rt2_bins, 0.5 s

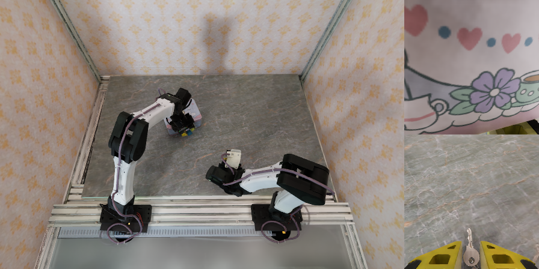R 220 -125 40, 82 -8 -57, -12 -99 -4, 13. L 369 60 49, 1 -30 -95, 40 -87 28, 23. Camera -162 6 963, 49 -1 -87, -1 -100 1

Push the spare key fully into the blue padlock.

0 148 165 141 113 111 155 234 128 128 128 128 128 128 255
